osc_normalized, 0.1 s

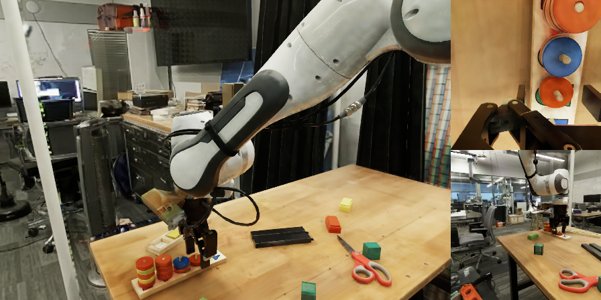R 623 74 25, 1 0 -100, 99 -16 1, 60. Camera 123 459 447, 70 -67 -25, -70 -71 -2

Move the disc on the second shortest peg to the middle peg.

[-0.001, -0.001, 0.002, 0.000, 0.000, 0.000, -0.51]
